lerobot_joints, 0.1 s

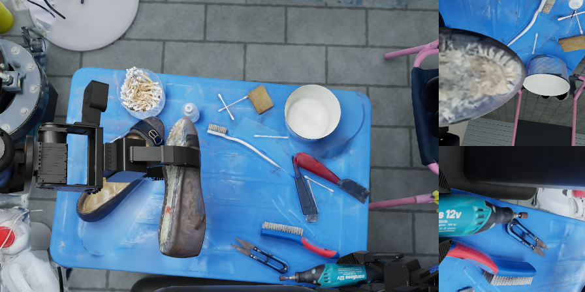R joints -18 -71 98 -87 1 -31 -5, 86 -240 24, 13 72 -68, 98 -1 17, 45. L joints -34 55 -62 -99 130 48 10, 298 36 189, -6 -86 -51, 8 -51 85, 79. Camera 171 -3 1089, 17 -1 -98, -7 -100 0
{"right_j1.pos": -18.2, "right_j2.pos": -71.2, "right_j3.pos": 97.9, "right_j4.pos": -86.8, "right_j5.pos": 1.4, "right_j6.pos": -30.8, "right_j7.pos": -4.6, "right_grip.pos": 47, "left_j1.pos": -33.7, "left_j2.pos": 54.5, "left_j3.pos": -62.2, "left_j4.pos": -98.9, "left_j5.pos": 130.4, "left_j6.pos": 48.3, "left_j7.pos": 9.7, "left_grip.pos": 84}

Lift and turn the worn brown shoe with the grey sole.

{"right_j1.pos": -18.1, "right_j2.pos": -71.0, "right_j3.pos": 97.9, "right_j4.pos": -86.3, "right_j5.pos": 1.3, "right_j6.pos": -30.9, "right_j7.pos": -4.6, "right_grip.pos": 0, "left_j1.pos": -33.9, "left_j2.pos": 54.3, "left_j3.pos": -62.1, "left_j4.pos": -98.3, "left_j5.pos": 130.0, "left_j6.pos": 48.6, "left_j7.pos": 8.6, "left_grip.pos": 40}
